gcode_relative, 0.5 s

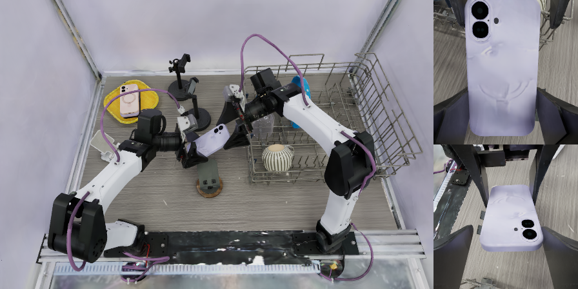R 288 19 229, -28 91 -31, 96 24 -15, 86. L 268 88 177, 22 -91 -35, -96 -27 11, 75. Camera -173 32 968, 50 1 -87, -1 -100 -1

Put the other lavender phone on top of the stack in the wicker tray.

T1 G91 G1 X10.0 Y-37.1 Z14.1 A0.3 B-0.1 C0.1 S87.0
T2 G91 G1 X33.9 Y60.9 Z47.4 A2.3 B2.5 C15.7 S34.5
